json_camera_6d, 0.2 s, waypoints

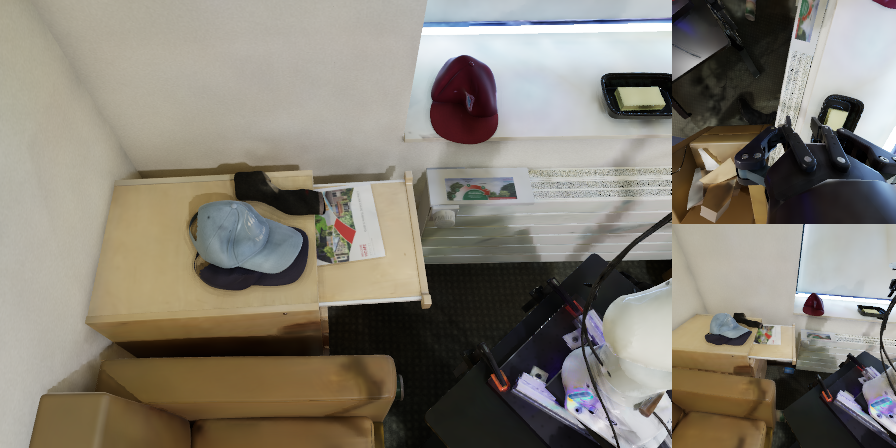R 798 -274 1199, -6 45 89, -17 -88 44, 41. Camera 1196, 0 -46 -89
{"arm": {"position": [0.798, -0.274, 1.199], "rotation": [-0.984, 0.125, -0.128, -0.169, -0.882, 0.439], "gripper": 0.041}}

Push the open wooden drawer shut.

{"arm": {"position": [0.750, -0.254, 1.192], "rotation": [-0.958, 0.163, -0.235, -0.239, -0.907, 0.346], "gripper": 0.041}}
